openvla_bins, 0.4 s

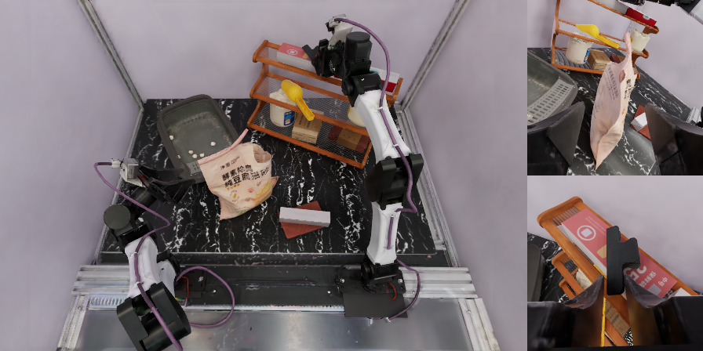R 173 -364 903, -39 -66 64, 92 -35 19, 20. L -224 -2 799, 67 -72 20, 61 37 -70, 74. Camera 948, -2 -51 -86

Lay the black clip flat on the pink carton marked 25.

128 128 129 128 128 128 0 128 128 128 128 128 128 224
